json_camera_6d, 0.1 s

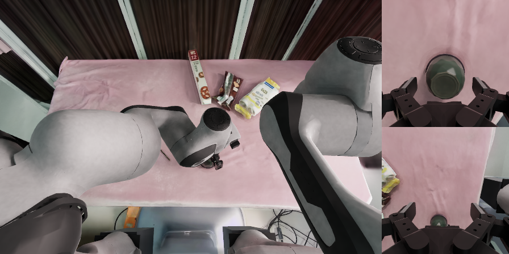R 264 23 588, 5 41 91, 7 91 -42, 85. L 75 108 804, 3 39 92, 41 84 -37, 85. Camera 857, -3 -40 -91
{"right": {"position": [0.264, 0.023, 0.588], "rotation": [0.996, -0.082, -0.021, 0.066, 0.907, -0.416], "gripper": 0.085}, "left": {"position": [0.075, 0.108, 0.804], "rotation": [0.913, -0.385, 0.134, 0.407, 0.835, -0.370], "gripper": 0.085}}

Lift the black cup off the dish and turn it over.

{"right": {"position": [0.264, 0.023, 0.587], "rotation": [0.996, -0.082, -0.022, 0.065, 0.907, -0.415], "gripper": 0.085}, "left": {"position": [0.075, 0.119, 0.833], "rotation": [0.911, -0.390, 0.136, 0.412, 0.830, -0.375], "gripper": 0.085}}
